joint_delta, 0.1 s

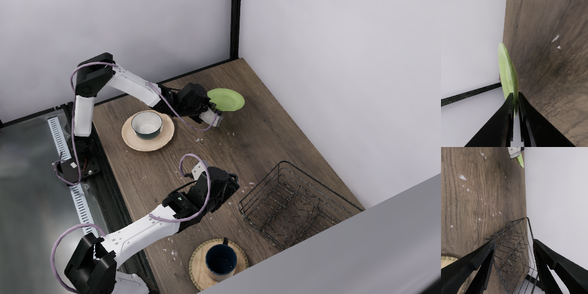R joints 17 70 52 -18 -14 -76, 348 -159 224, 69 45 -56, 65 -4 76, 55. L joints -17 108 64 4 -29 64, 490 233 111, 79 26 -56, -51 -23 -83, 6. Camera 38 -725 1232, 28 55 -79, 89 -45 0

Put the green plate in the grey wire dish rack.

R566436437659452360501 L499413456516746653494
